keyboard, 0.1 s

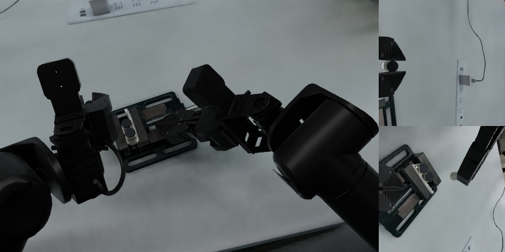R -46 734 385, -69 67 27, 36 0 93, 0. L -180 678 406, -20 69 70, 96 0 27, 18. Camera 780, 0 88 47, 100 0 0

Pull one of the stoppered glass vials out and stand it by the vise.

L> a10 f5 s1 x18
